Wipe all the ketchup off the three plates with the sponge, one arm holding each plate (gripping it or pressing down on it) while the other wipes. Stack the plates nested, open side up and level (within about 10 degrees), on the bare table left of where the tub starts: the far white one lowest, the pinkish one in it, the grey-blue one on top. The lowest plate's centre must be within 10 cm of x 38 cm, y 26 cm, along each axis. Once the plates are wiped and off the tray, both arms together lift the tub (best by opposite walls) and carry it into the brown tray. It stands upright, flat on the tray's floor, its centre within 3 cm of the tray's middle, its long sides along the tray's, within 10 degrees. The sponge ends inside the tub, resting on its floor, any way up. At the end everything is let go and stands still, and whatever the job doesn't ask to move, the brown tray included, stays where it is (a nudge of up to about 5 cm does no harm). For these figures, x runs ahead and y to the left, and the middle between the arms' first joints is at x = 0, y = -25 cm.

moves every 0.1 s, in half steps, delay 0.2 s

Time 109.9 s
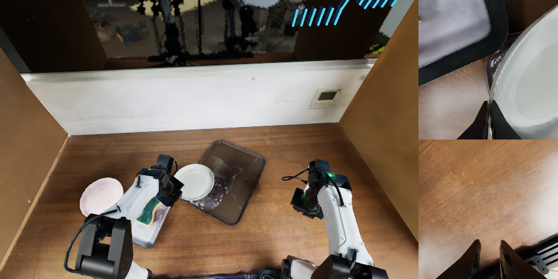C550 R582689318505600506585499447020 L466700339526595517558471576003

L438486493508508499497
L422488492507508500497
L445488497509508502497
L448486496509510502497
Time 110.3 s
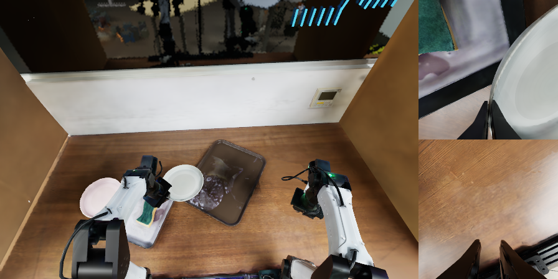C550 R582689318505600506585499447020 L454700338526595517558471576003

L439486495509508502497
L419486495509506502497
L443486503510508500497
L444486505510510500497
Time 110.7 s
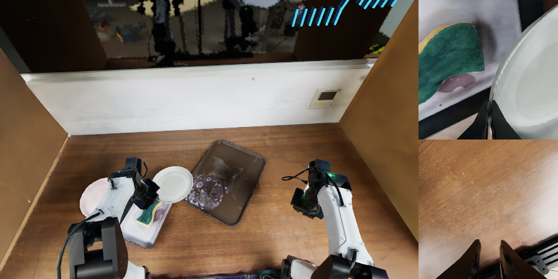C550 R582689318505600506585499447020 L445701336525595517559471576003

L437486508510510500497
L418486509510506503497
L440484513510508503497
L440484513510508503497
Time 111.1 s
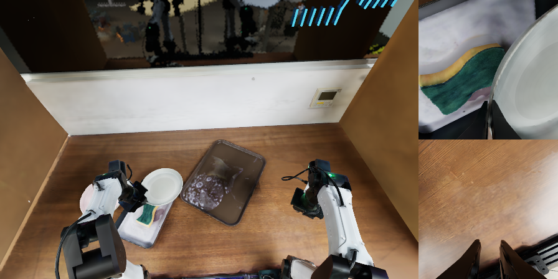C550 R582689318505600506585499447020 L432701334525595517559471576003

L430486513509508502497
L413488510509506502497
L436488512510506503497
L437486511510508503497
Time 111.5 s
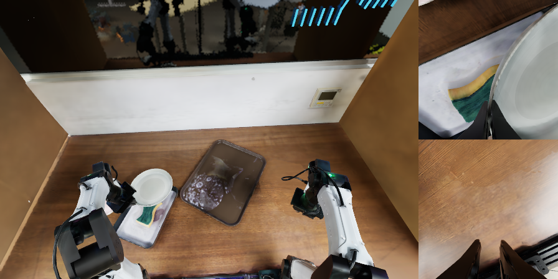C550 R582689318505600506585499447020 L423700333524595518559471575003

L430484510509508502497
L411488509509506504497
L434488511509506504497
L436488509509506504497
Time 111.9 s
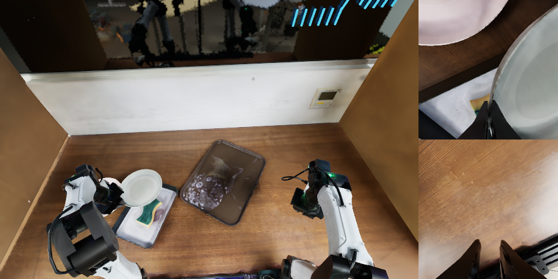C550 R582689318505600506585499447020 L410701332524595518559471575003

L427488508508506503497
L406490505508504503497
L431490506508506503497
L432490507509506504497
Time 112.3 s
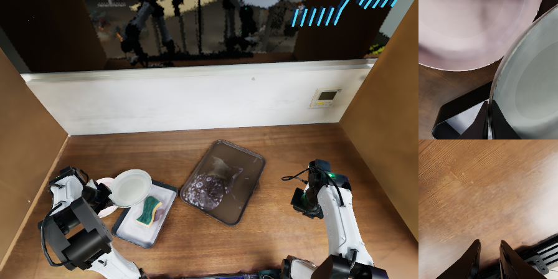C550 R582689318505600506585499447020 L398700332523595519560470575003

L426490505508506503497
L408490504509504504497
L429494505508504503497
L434494505506504505497
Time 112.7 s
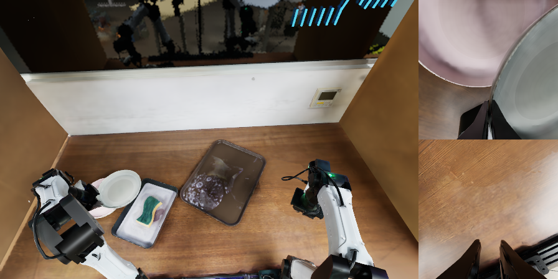C550 R582689318505600506585499447020 L387700331523595519560470574003

L435492507506506505497
L428494503506504505497
L434496501506502505497
L450496503506502505497
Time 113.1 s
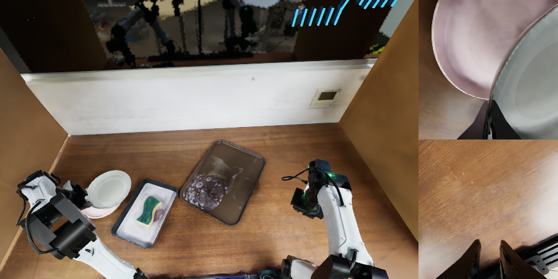C550 R582689318505600506585499447020 L377701331523595520561470573003

L462500504505502504497
L469504505505502504497
L469508505
L470508503
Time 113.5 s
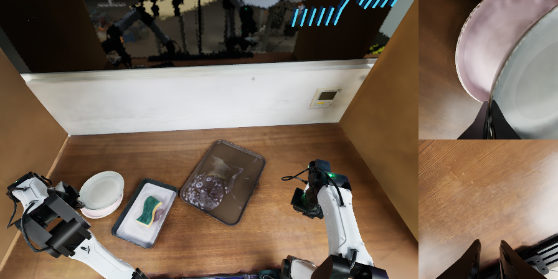C550 R582689318505600506585499447020 L371701330522595521562470573003

L470506503
L472506504
L472506504
L474504505505500504497
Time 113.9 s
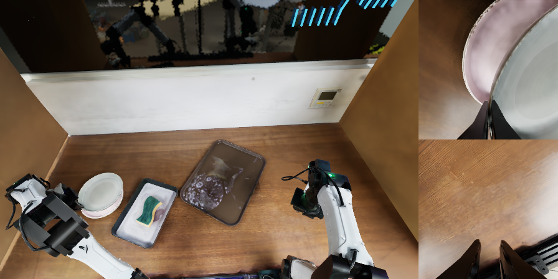C550 R582689318505600506585499447020 L368704330523595520562470573003

L476500505505500504497
L478496506506500505497
L480494507505500506497
L481494508505500504498
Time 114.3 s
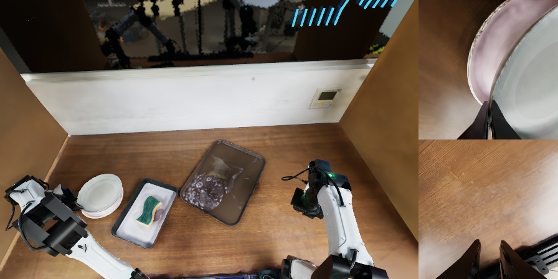C550 R582689318505600506585499447020 L367705329524595520561469573003

L482494507505500504497
L482494507505500504497
L489496504
L492498504
L496500505
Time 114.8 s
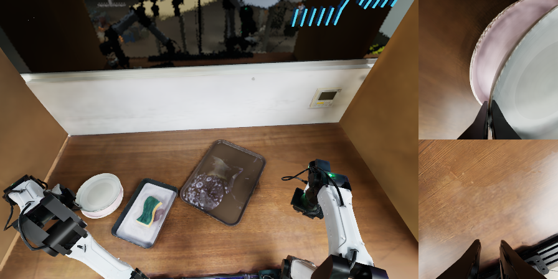C550 R582689318505600506585499447020 L365705330523595521562470572003

hold
hold
hold
hold
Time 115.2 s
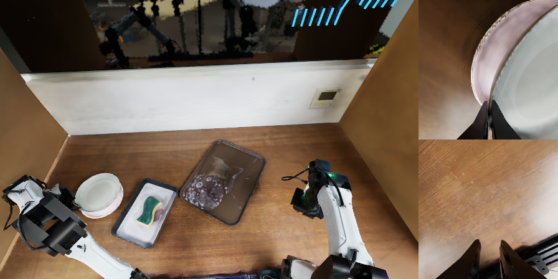C550 R582689318505600506585499447020 L365705330522595521562469572003

hold
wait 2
L498510493500500503497
L497520490502500504497
L505524484
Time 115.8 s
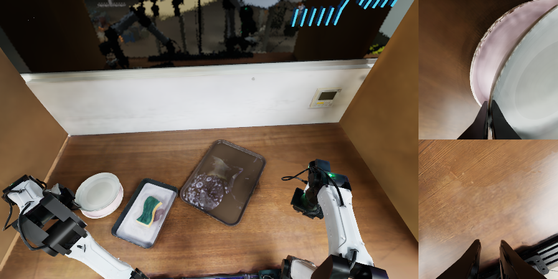C550 R582689318505600506585499447020 L364705330522595522562469572003

L514524481
L513520490
L510520493
L514520491
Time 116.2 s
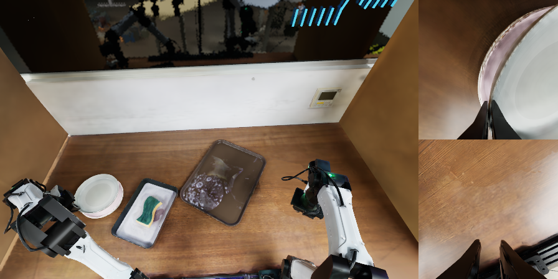C550 R582689318505600506585499447020 L363708330520595524563469572003

L516524489496500495497
L517530490496500495498
L517528490495500494497
L517522490495500494497
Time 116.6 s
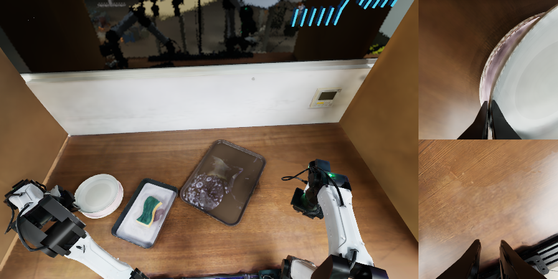C550 R582689318505600506585499447020 L362709330518595525563469571003

L517518490495500494497
L517516490495500494497
L516514489496500495497
L516514489496500495497
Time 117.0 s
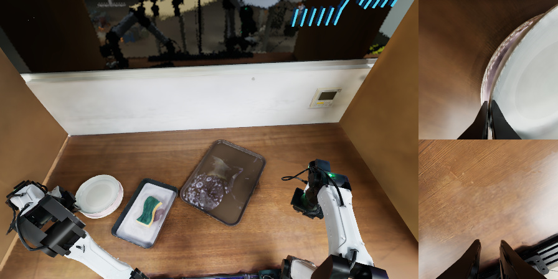C550 R582689318505600506585499447020 L362710330518595525563469571003

L513512492
L508504496
L504502498
hold
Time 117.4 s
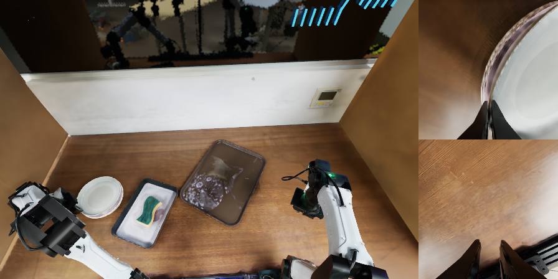C550 R582689318505600506585499447020 L364712329520595523563469572003

hold
hold
hold
hold
L499496502
L499496502
L499496502
L499496502
L499496502
hold
L499496502
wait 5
L497496500500500500517
L497496500500500500517
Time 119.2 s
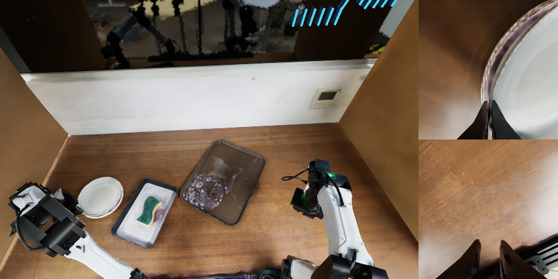C550 R582689318505600506585499447020 L364713329521595523562469572003

L497498500500500500512
L496498502
hold
hold
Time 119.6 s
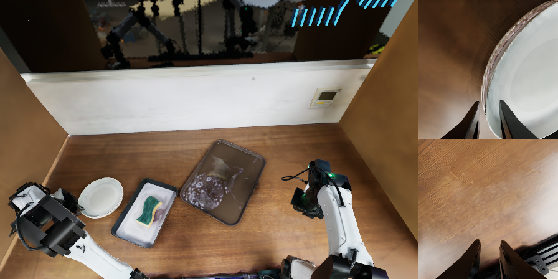C550 R582689318505600506585499447020 L364713329520595523563469572019

R470502500500500503522
R440504500499498504522
R444504498500498503511
R438506493499502504500 L500484497
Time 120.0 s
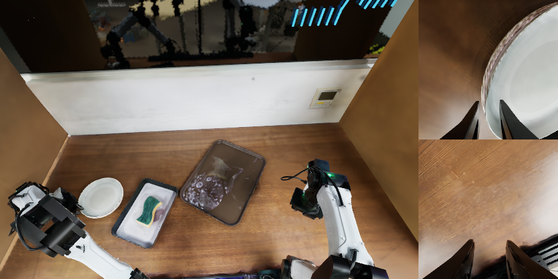C550 R580689319505600507585500448036 L363712330520595524563469571019

R427510491496504505500 L498466493
R413512490496502505500 L493452492
R413512490496504505500 L489446492
R414514488496506505500 L486442489
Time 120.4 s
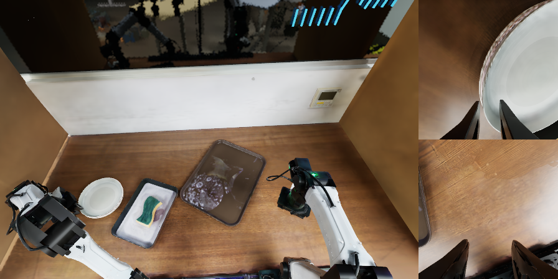C550 R568688320503600508588501452041 L364709329522595523562469572019

R414514491496508505500 L483438490504500505500
R444514495496510505500 L486454492504502505500
R444514498496510505500 L502472497507510508500
R433510500498506503500 L520486500507518508500
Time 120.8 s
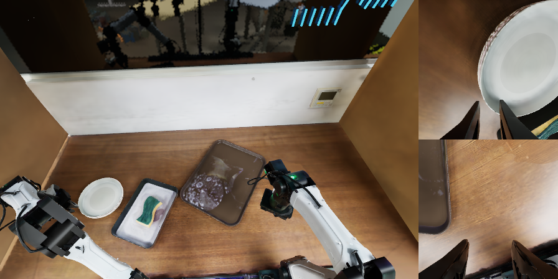C550 R554689319500600508589503455041 L362701328522595522562469572019

R416510500498502503500 L537490500508524506500
R442504504499506504500 L529490501508520506500
R437498511502508507500 L536492505508524506500
R425494514505504506500 L544496508510528507500
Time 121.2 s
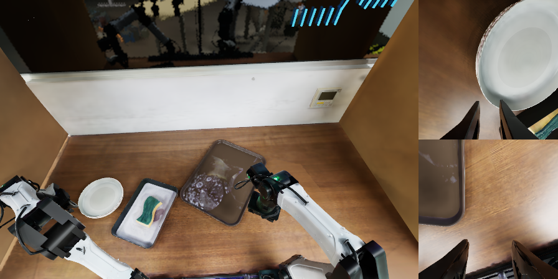C550 R543692317499600505590503456041 L364700327522595523566468568019

R406496512502500507500 L554496508510534507500
R436496509501504506500 L541494505508526506500
R434496508502504507500 L540494507508528506500
R424496508502504507500 L542498507510530507500
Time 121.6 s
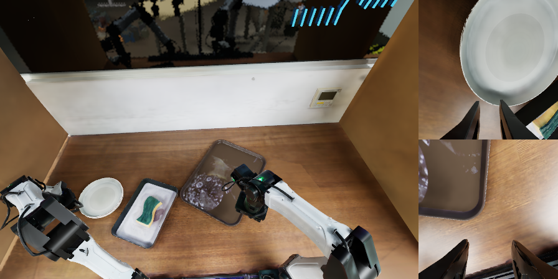C550 R532693318498600505590504457041 L369700328522595524575468558019

R406496510504500508500 L552498507510534507500
R434498508502502507500 L541496505508526506500
R432496507501502506500 L541496505508526506522
R422496507501502506500 L544498505510528507522
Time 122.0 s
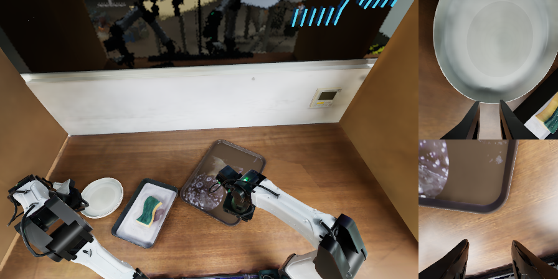C550 R521693318496600506591506459041 L375700329523594524582468547019

R402498507502498507500 L554500505510534507510
R432500504501500506500 L541496505508526506500
R431498506501502506500 L541498505508526506500
R422498507502502507500 L545500503508528506500
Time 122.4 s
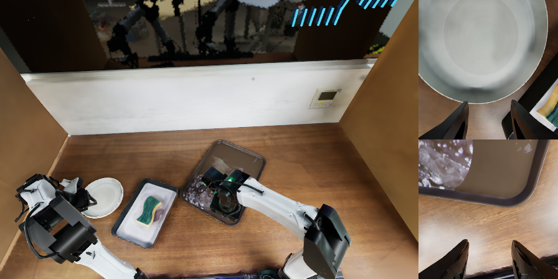C550 R511694318494600506591508460041 L379700330523594525588469536041

R404500506502498507500 L555502503510534507500
R432500501 L542498504508526506500
R430500503501500506500 L542498504509526504500
R421498506502500507500 L545500503509528504500
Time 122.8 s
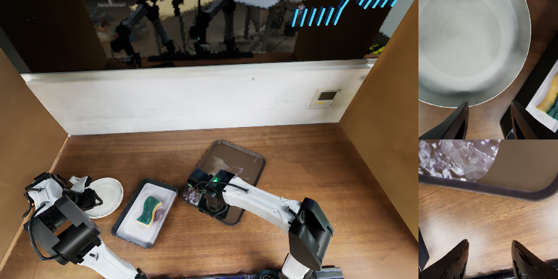C550 R499694319492600506592510462041 L386700331524594525593470522041

R403502503501498508500 L554502505509534504500
R430504500 L542500504508526506500
R430504500499498504500 L540502503508526506500
R420502503501498506500 L546502502508528506500
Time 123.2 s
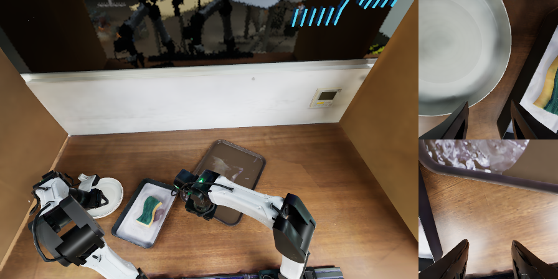C550 R488695319490599506592512463041 L391700332525594525596472509041

R404506501501496506500 L553502502511534506500
R436508495 L542502501509526504500
R438516499 L540502500509526504500
R436518505499500502500 L542504501508526506500
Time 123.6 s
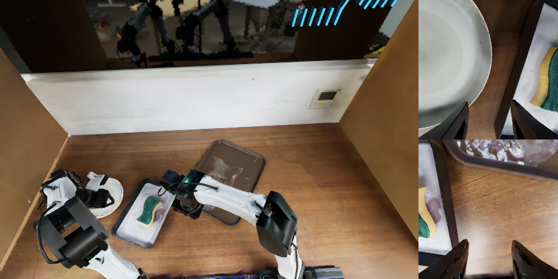C550 R477695321486599507592515465041 L396701333526593525597474497041

R428522506 L546502502508528503500
R440524500 L542502501508526503500
R461514499 L530502497506518502500
R467514501 L527504497505516504500
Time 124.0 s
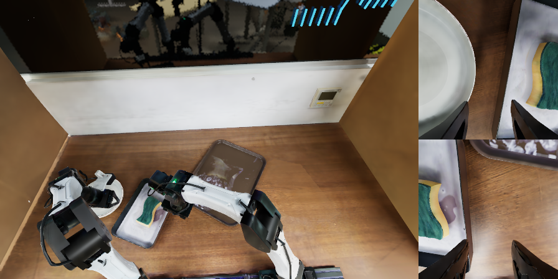C550 R466698322485599507593516466041 L401701334527593525596477483041

R469514502 L527502497505514504500
R467518501 L528502499504514501500
R474522498 L525502496504512501500
R475518497 L522504497504512501500
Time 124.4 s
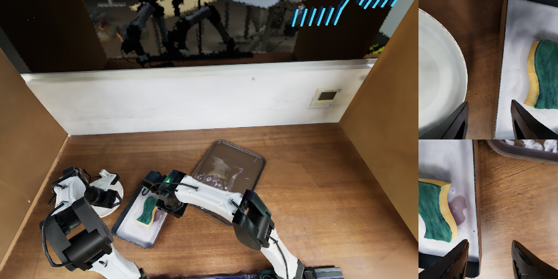C550 R461700323485599507592517465041 L404701334527593525595479476041

R477516498 L522504497503512502500
R477516498 L522502497503512502500
R478516496498498499500 L524502495504510501500
R481516496 L519502494504508501500
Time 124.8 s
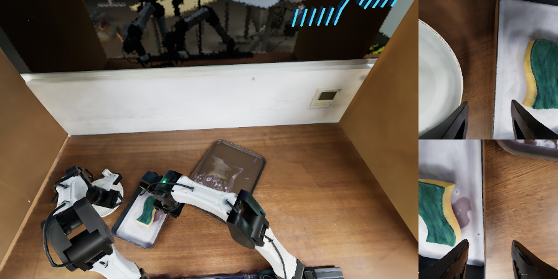C550 R458702324485599507592517465041 L406701335528593525594479472041

R486512495 L516504495503506500500
R489510492 L515504496502506501500
R492508491 L515504496
R492508491 L514504495
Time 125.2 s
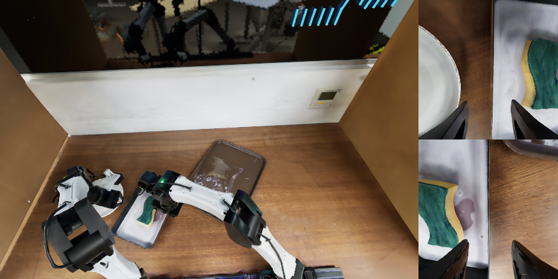C550 R457703325485599507592517465041 L406701335528593525593480470041

R492508491 L512504494
R493508492 L509502494
R495506496 L507500498
hold
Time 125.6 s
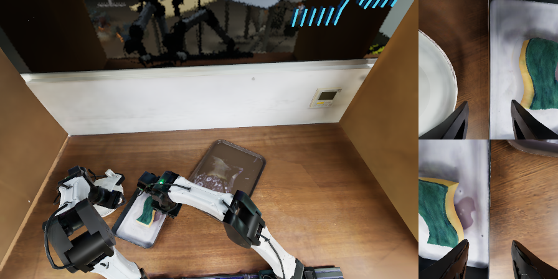C550 R456703324485599506593516466041 L408701334528593525593481469041

hold
hold
hold
R500522500 L508520503
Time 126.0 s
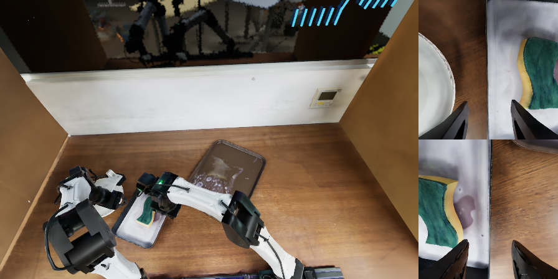C550 R456704324485599506593516466041 L408701334528593525593481468041

R500540500 L512538507
R503554500 L518546503
R513552492496500495500 L513534500495498496500
R509548494496500495500 L509532502494496495500
R507544498 L506534505494494495500
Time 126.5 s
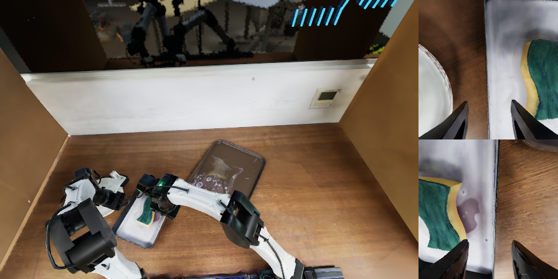C550 R454706325483598507592519466041 L410705335527593527592484465041

R507544498 L506538505494494495500
R508544496498500493500 L507538500490494493500
R508540496498500493500 L506536499490494493500
R507538498 L507536500492496494500
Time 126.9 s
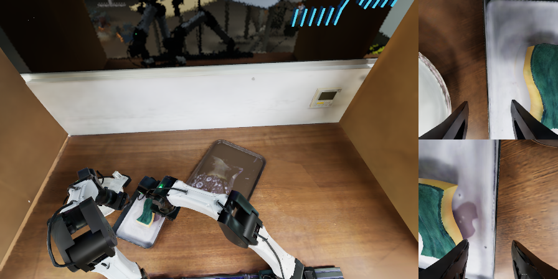C550 R453711325483598507592518466041 L411708337526592528592485465041

R504534498 L507536500492496494500
R503532500 L507536500492496494500
R504528498 L506530499492494494500
R507524498 L504526495492494494500
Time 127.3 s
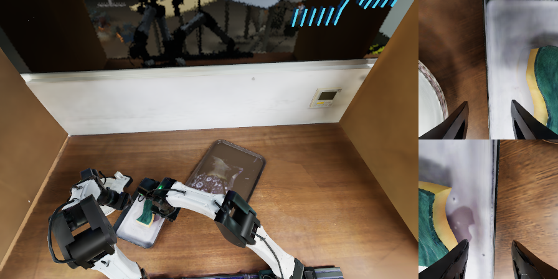C550 R453714325484599506592517466041 L411710338526592528592485465041

R507516498 L505522494492494494500
R507514498 L502520494492496494500
R507514498 L502520494492496494500
R507514498 L501520496492496494500
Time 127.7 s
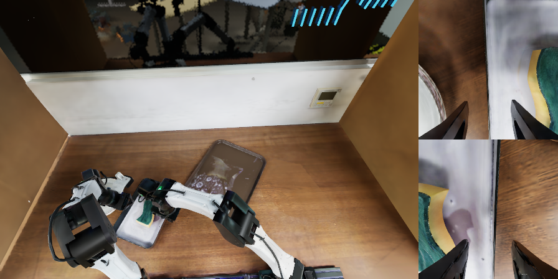C550 R453715325485599506593517466041 L411711338526592528592484465041

R508514496 L502514497494496495500
R507510498 L500506500
R504506498
hold
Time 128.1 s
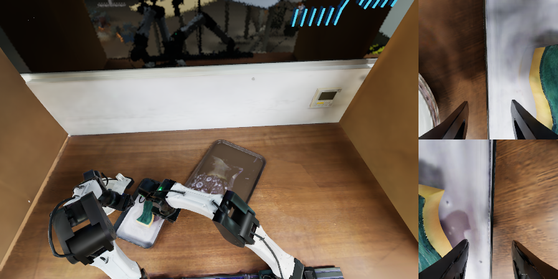C550 R453717325485599506593516466041 L412714338528593525592481467041

hold
hold
L498496503
L498496503
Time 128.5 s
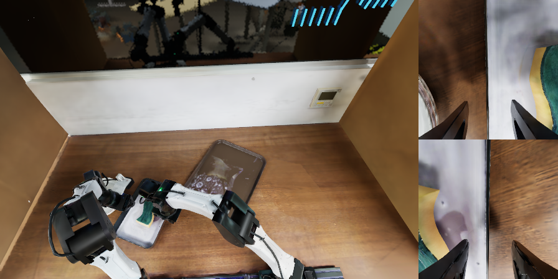C550 R454717324486599505593515466041 L412714338528593525593481468041

L498496503
L498496503
L498498503
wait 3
R502498501502500501460 L500500500500500500460
R500498503502500501460 L500500500500500500460
R502496501500500500484 L500500500500500500485
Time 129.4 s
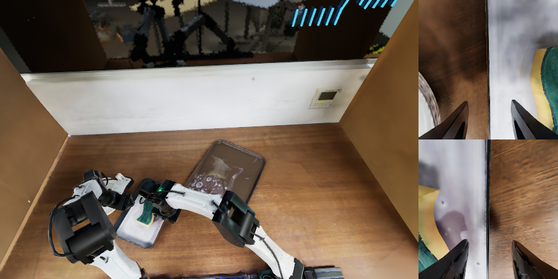C550 R454718324486599505593515466029 L412714338528593525593481468028

R503494500
R502494501
R502494501
R502494501
R499494502
R499472502 L500478500
R499450502 L500456500
R496426505 L496430505
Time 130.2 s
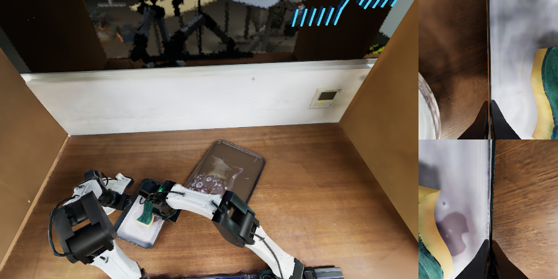C550 R454718324485599505593516466003 L412714338528593525593481467003

R492412511505500506498 L492412511506500505498
R514422528508500509498 L515418526510500507498
R539438541510500507498 L541432538511498506498
R553452537506498505498 L553450539509498504498
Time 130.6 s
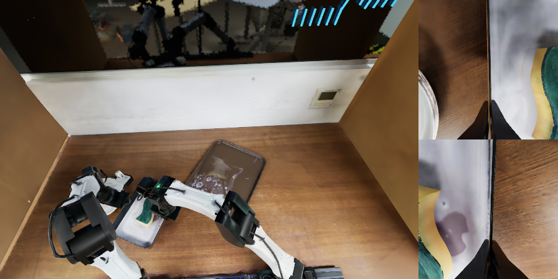C550 R455710323487599503593513465003 L413707337530593521592478467003

R563462539506498505498 L563462542508496503498
R565472541505498506498 L566468542506496502498
R569476544505498506498 L571472545506496502498
R548478536505496506498 L549474534506496502498
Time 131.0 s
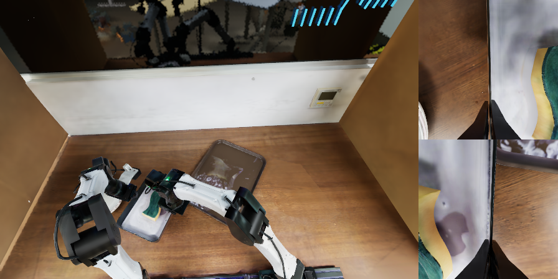C550 R464706327488599504592512462003 L422703342530593521591479464003

R548480536505498506498 L551478535506496502498
R554482538505498506498 L556480539506498505498
R568482543505500506498 L570482547506498502498
R551482535505500506498 L553484539506498502498
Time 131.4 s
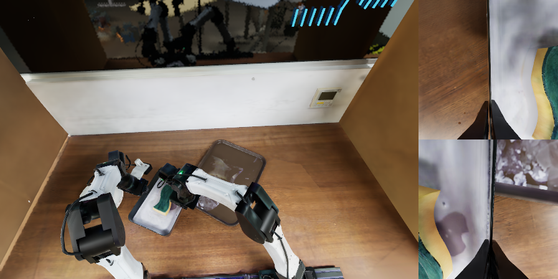C550 R474705332488599504591512461003 L432702347530593521590479463003

R551486535504500508498 L553488539
R555488536504500508498 L559490541504500501498
R569486541502502507498 L573490549
R552484534504500505498 L556490539
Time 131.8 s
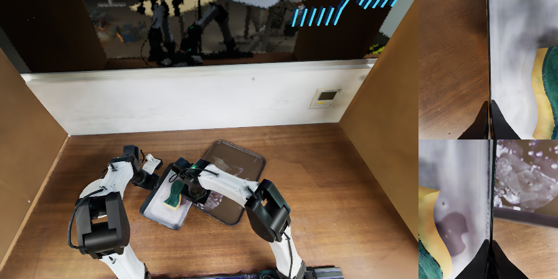C550 R482705336488599505591513460003 L441701352529593521590480461003

R552484534504500508498 L553490539504500501498
R555486533504502508498 L559490541
R567484540504502508498 L573490549504502501498
R551484533504500508498 L554490538
